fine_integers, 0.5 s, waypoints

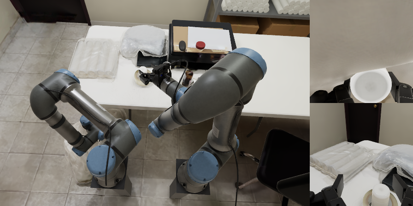R 479 61 236, 74 62 -25, 64 -77 0, 72. L 319 435 -399, 0 0 -100, -100 9 0, 53. Camera -181 -4 972, 52 1 -85, 5 -100 2
47916,6104,23646,-20704,-7524,-15966,7244,31874,43482,-39884,21209,-23155,29,5324

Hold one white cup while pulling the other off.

47935,6118,23622,-20702,-7517,-15958,7253,30379,42885,-21438,21201,-23160,32,4031
